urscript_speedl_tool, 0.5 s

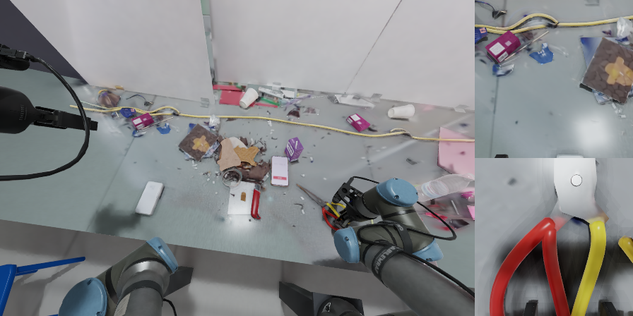R 416 748 141, 0 100 0, 71 0 70, 46. L -374 325 274, 5 86 51, 99 3 -14, 88. Camera 764, 0 87 49, 100 0 0

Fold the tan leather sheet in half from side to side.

speedl(in_tool([0.002, 0.001, -0.170, 0.00, 0.00, 0.00]), a=5) # right
rq_move(121) # right
speedl(in_tool([0.000, 0.000, 0.000, 0.00, 0.00, 0.00]), a=5) # left
rq_move(0) # left
